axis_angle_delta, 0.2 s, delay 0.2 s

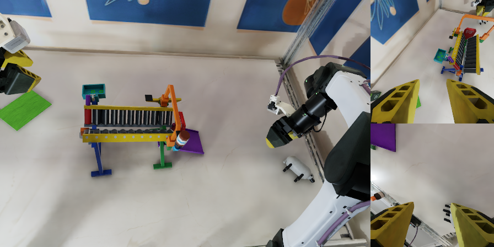R 312 -376 97, -14 31 -94, 43 -83 -34, 66. L 393 249 282, 40 -62 -68, -87 -49 -7, 46. Camera -1 -2 699, 53 -14 -84, -8 -99 12

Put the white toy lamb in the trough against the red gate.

right position: -2.0 -4.9 -1.2; rotation: -0.78 0.31 0.54 14.6; gripper: 6.6
left position: -0.8 -0.7 -0.3; rotation: -0.60 0.69 -0.41 4.1; gripper: 4.6
